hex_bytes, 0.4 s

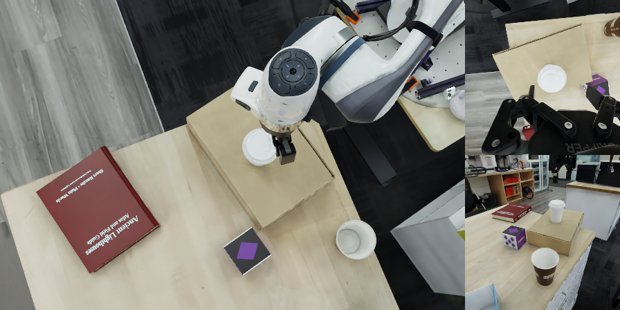R 84 1070 270, 0 100 0, 27 0 -96, 88. Camera 1350, 0 98 20, 100 0 0

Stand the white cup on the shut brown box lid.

7F77FD7F18027FC7F8000
